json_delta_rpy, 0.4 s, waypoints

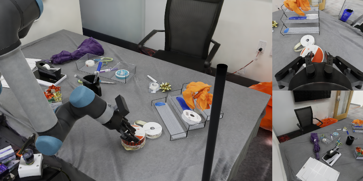R 423 -447 66, 50 -41 -76, -64 -77 0, 49. Camera -243 -936 837, 67 48 -56, 58 -81 0

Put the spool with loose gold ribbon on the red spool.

{"arm": {"position": {"x": 0.0, "y": 0.1, "z": 17.9}, "grip": 0.57}}
